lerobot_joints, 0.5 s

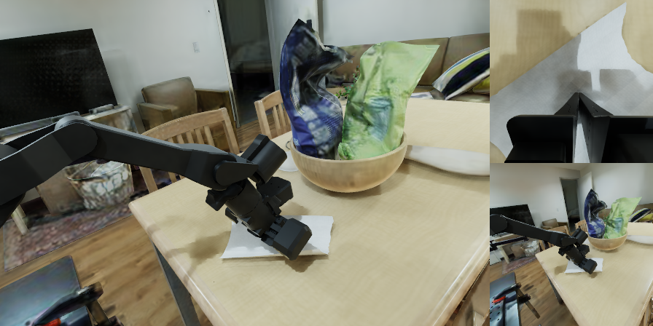R joints -4 133 99 -29 -2 -3, 545 -33 16, 45 0 -89, -1 -100 0, 0. Camera 253 -375 409, 52 74 -42, 76 -63 -16
{"j1.pos": -3.9, "j2.pos": 133.1, "j3.pos": 99.0, "j4.pos": -28.9, "j5.pos": -1.5, "j6.pos": -3.1, "grip.pos": 0}

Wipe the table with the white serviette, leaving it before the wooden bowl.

{"j1.pos": -1.9, "j2.pos": 133.8, "j3.pos": 99.9, "j4.pos": -29.8, "j5.pos": -0.7, "j6.pos": -1.7, "grip.pos": 0}
